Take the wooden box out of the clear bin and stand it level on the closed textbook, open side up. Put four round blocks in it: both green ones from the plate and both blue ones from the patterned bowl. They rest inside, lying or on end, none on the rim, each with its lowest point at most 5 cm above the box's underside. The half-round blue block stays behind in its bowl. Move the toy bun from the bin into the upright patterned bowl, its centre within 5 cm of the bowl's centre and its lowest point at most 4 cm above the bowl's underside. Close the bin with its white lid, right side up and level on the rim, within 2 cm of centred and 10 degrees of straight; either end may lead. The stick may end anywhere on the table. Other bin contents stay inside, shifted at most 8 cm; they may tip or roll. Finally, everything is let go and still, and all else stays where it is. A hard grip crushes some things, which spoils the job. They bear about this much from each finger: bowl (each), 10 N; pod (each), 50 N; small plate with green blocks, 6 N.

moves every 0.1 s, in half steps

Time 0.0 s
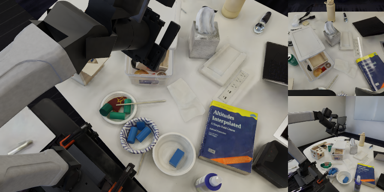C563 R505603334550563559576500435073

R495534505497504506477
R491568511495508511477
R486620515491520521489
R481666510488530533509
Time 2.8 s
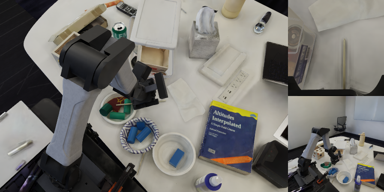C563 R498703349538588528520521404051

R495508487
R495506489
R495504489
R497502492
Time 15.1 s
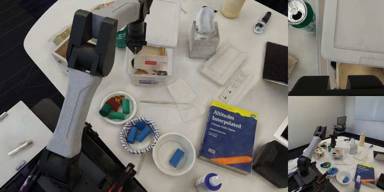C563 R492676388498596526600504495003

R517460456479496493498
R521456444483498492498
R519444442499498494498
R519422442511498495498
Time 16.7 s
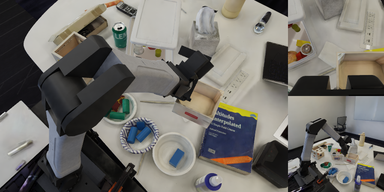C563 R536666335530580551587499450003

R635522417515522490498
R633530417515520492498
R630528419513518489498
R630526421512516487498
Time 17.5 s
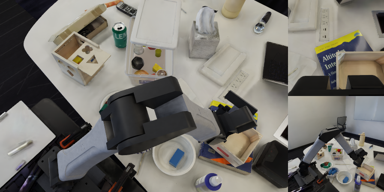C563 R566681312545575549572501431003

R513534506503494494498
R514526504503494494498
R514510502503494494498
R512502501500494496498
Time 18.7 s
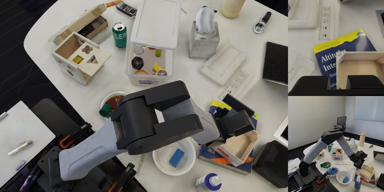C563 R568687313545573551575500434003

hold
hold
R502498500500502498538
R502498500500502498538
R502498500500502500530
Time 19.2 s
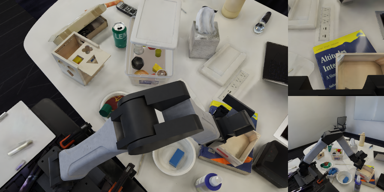C563 R568686313545573551575500434037

R498500500500502500509
hold
hold
hold
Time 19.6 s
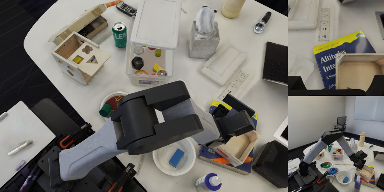C563 R568686313546573551575500434041

R504470500500500496500
R510438501503500492500
R505402505501502490500
R503366508502502486500
R456376513495500491500
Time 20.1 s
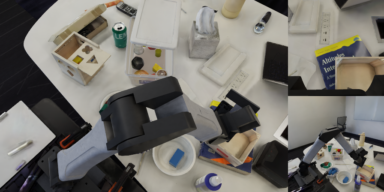C563 R568679313546573551575499433041

R399410516488498503500
R350468513482492516500
R334504507478486520500
R339522495478480516500
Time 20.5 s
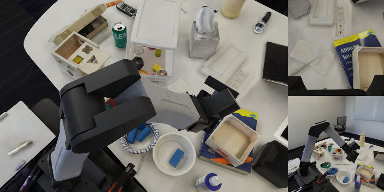C563 R549669315540578548578498437041

R348524492479474510500
R354526493479468506500
R353530497481462504500
R351538497481460506500
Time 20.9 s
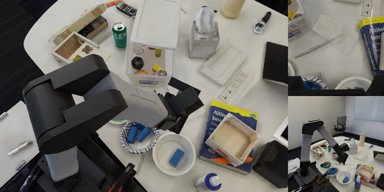C563 R520676314525587543588499452041

R350546495483458508500
R356542495483460508500
R364538496485462506500
R402522495490472503500
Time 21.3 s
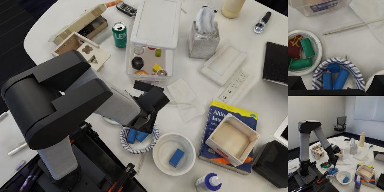C563 R496684314509592539596503472041

R436512493494482501500
R472502495496492498500
R488496497498496496500
R494494499
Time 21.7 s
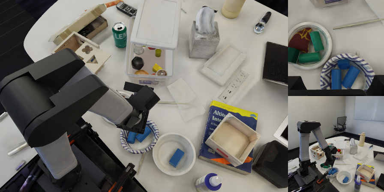C563 R491686313506593537597503476041

R494494497
R494494499
R494494499
R496496500
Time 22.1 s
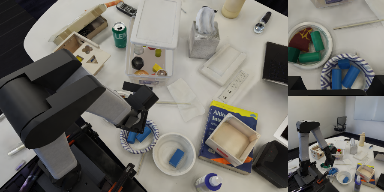C563 R491685313507593537597502477041

R498498498
R498500498
hold
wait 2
R496522502
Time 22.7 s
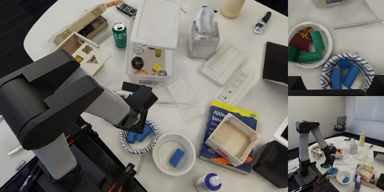C563 R491685312507593537597501477041

R492544503
R486566498
R477582489493504509500
R483574490495504509500
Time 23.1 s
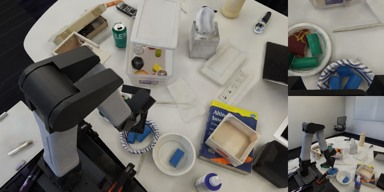C563 R492693316510591541598498479041

R489562491495504507500
R491550491495504507500
R493544493495504505500
R495538495498504504500
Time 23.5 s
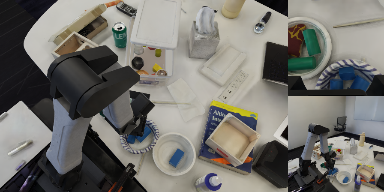C563 R491700315510591541598499478041

R498532498
R495524495497504506500
R495518495497502506500
R498514498
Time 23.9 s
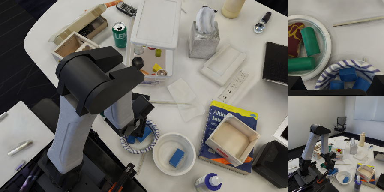C563 R491702315510591541598499478041

R498514498
R498514496498502504500
R498514496496504504500
R500510500
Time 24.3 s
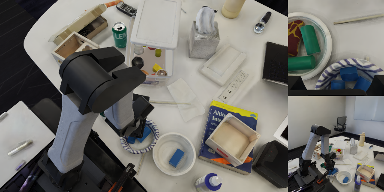C563 R490703315509591540597500478041

R504504502
hold
hold
hold
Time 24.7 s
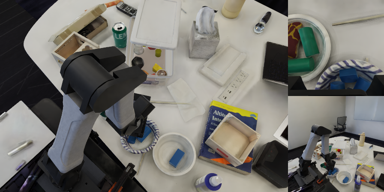C563 R491703315510591540597500477041

hold
hold
R498502498500500500471
R498502498500500500471
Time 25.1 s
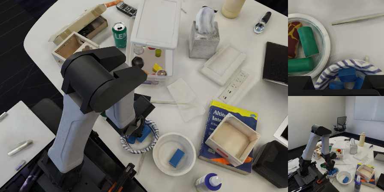C563 R491704315510591539597500476027

R498500498500498500485
R498500498500498500487
R498500500500498500487
R498500500500498500487
R504494504502498498490
R509486509504500496490
R505464507
R504442504
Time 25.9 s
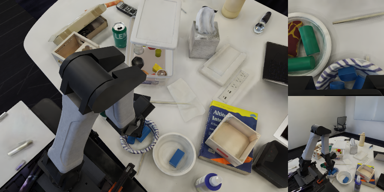C563 R490702314508592538597501476025

R530406505505502493490
R555384508508506487490
R608390507508512481490
R652400508509518477490
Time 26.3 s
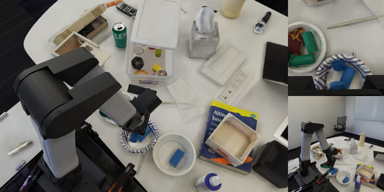C563 R497688313511593536596500471025

R667422497502520480490
R663436485498520484490
R663442483496520483490
R660450478494520485490
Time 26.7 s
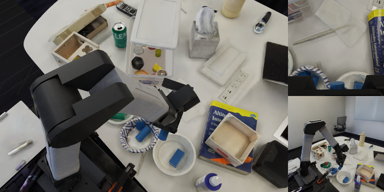C563 R524678311522592533590494458025

R660452476494522485490
R664452477496524485490
R666458475496524485490
R664464473496524485490
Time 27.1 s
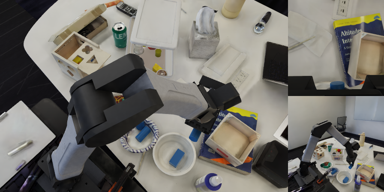C563 R547672308530592527585488448025

R664478475495522487490
R662486475495520489490
R659496480497518490490
R655500486497516490490
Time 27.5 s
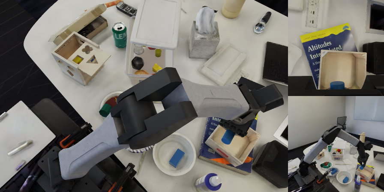C563 R574671305537591521578482440025

R622520488499514490490
R590540490501512490490
R542566489500508498490
R515584490
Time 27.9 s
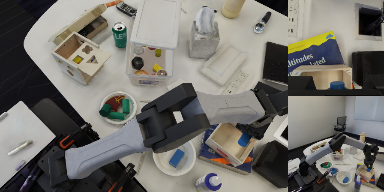C563 R590677305542589518574478437025

R509578491
R507564493
R503550490
R503540490
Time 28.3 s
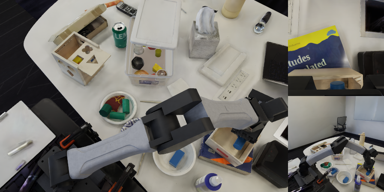C563 R590689305541590518574478437025

R503524490
R503514490
R499512490
R499512490
R499512490
R499512490
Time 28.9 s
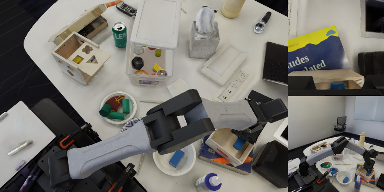C563 R591691305542589518574478436025

R499510490
R499506494
hold
hold
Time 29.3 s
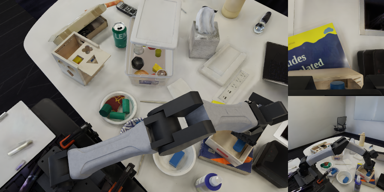C563 R591692304542589517573478435025

hold
hold
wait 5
R498502502500500498514
R500500502500500498510
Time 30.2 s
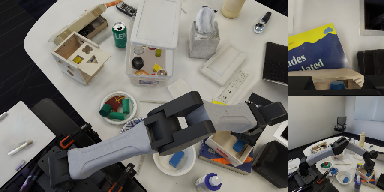C563 R591693303542589517573478435033

R498498500500500500508
R504490502
R504490502
R504490502
R504490502
R505456509501498494500
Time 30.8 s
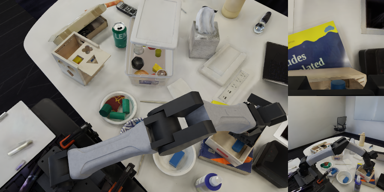C563 R590693303542589517573478435033

R506422515501498492500
R508378519503498488500
R515336526506498481500
R478336536514494482500
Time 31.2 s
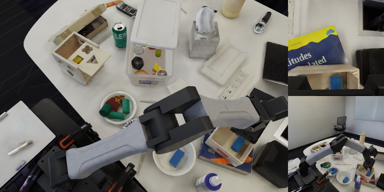C563 R589685304541590517573479435033

R433358541519490490500
R379416536518488502507
R351462533517488510507
R336500525509494511500
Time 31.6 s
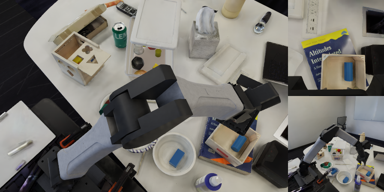C563 R570670308541588525576482437040

R337512519505500507500
R343514516500504500500
R348514512498506498500
R352516509496510498500
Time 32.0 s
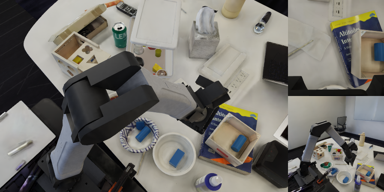C563 R541675311537589525577485438040

R352520507494512497500
R351526503492514497500
R349532503492514497500
R355532501492516497500
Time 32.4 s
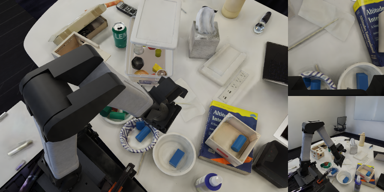C563 R517681312537591520577483438040

R361530500494518497500
R402518499496518496500
R440506499501520494500
R481496504505518493500
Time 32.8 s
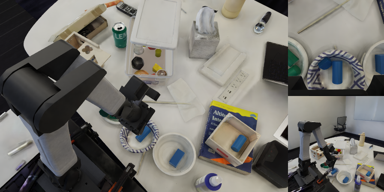C563 R495687311536593513574480436040

R501490506507514491500
R507488507507508493500
R505490507505504495500
R505490507505500495500
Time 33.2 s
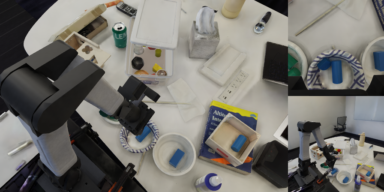C563 R495687311538592512571479433040

R505490507
R504492504
R502496504
hold
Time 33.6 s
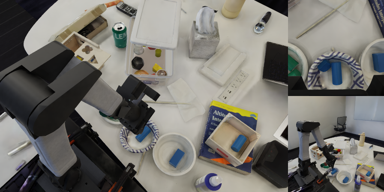C563 R495686311540591514571479432040

hold
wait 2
R507528493500494500500
R516554488500490498500
R509576479496488502500
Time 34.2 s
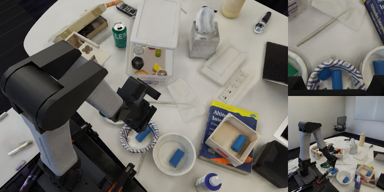C563 R499689314545587519571479432040

R494588465489488509500
R493574473491490509500
R498556486495492507500
R501544490497494506500
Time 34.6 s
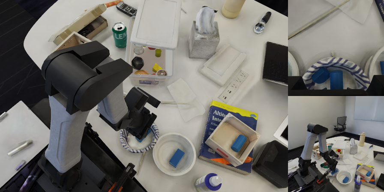C563 R499698312544588519573478435040

R501540492497496506500
R499530492497496506500
R499522494497496506500
R502514498
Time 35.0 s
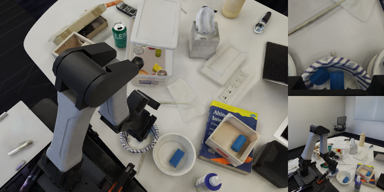C563 R500701311543588520573478436040

R500514496
R500514496
R500514496
R500510500
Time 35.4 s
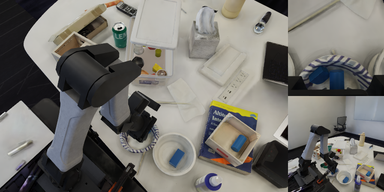C563 R499702310542589519574479436040

R502504504
R504502504
hold
hold
